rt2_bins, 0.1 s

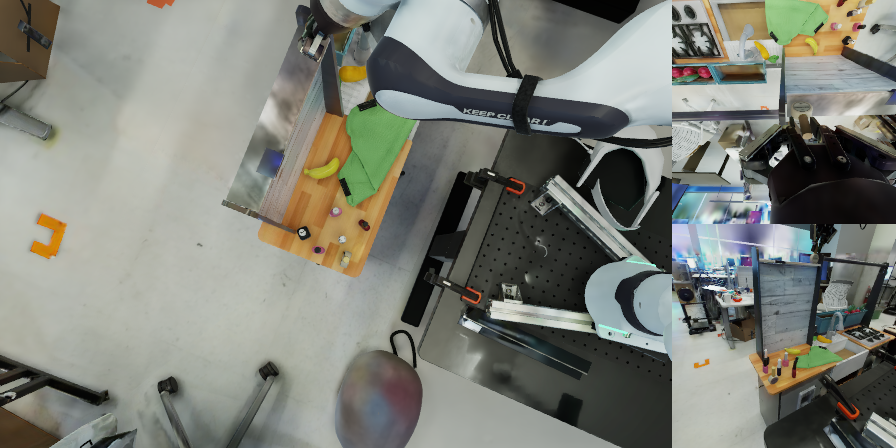R 763 -131 527, 36 1 -93, -3 100 0, 29. Camera 584 162 1259, 2 -5 -100, -91 -42 0

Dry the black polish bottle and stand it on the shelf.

0 128 128 128 128 128 128 169
